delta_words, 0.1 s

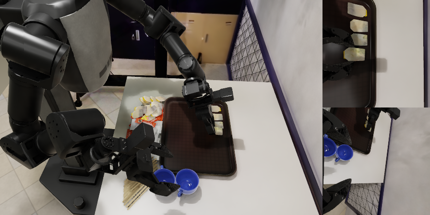R 50 652 339, 79 60 13, 16 0 -99, 92. L 230 848 643, 43 90 -4, -9 0 -100, 40. Camera 886, 0 74 67, 100 0 0

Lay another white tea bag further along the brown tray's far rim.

L right 3 down 6 near 1 tipaway 0 close 10
